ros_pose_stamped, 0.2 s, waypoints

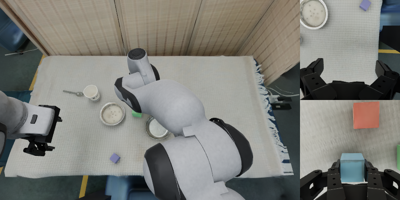R 648 4 39, 0 -1 -100, -98 21 -1, 33. L 332 256 319, 2 -1 -100, -100 -2 -2, 85. Camera 240 -74 858, 40 3 -91, 7 -100 0
right_pose: {position: {x: 0.6479, y: 0.0043, z: 0.0392}, orientation: {x: 0.626, y: -0.779, z: 0.007, w: 0.003}}
right_gripper: {position: 0.0328}
left_pose: {position: {x: 0.3316, y: 0.2556, z: 0.3185}, orientation: {x: -0.715, y: 0.699, z: -0.012, w: 0.002}}
left_gripper: {position: 0.0850}

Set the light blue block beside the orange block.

right_pose: {position: {x: 0.6541, y: 0.0032, z: 0.0290}, orientation: {x: 0.638, y: -0.770, z: 0.000, w: -0.001}}
right_gripper: {position: 0.0000}
